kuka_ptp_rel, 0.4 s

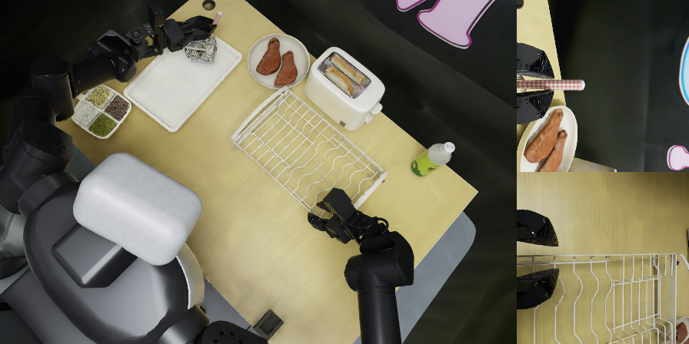R joints -52 -65 70 -107 -26 22 53, 401 -177 131, 0 57 -82, 100 0 0, 30. L joints -32 54 -54 -48 70 -23 -26, 623 464 142, 93 -30 -24, -30 -95 0, 13. Camera 150 -194 1228, 19 19 -96, 69 -72 0

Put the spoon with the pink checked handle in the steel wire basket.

R: GRIP(28.7)
L: PTP_REL {A1 -0.04, A2 -0.11, A3 0.02, A4 0.23, A5 0.00, A6 -0.08, A7 -0.12}
L: GRIP(0.0)
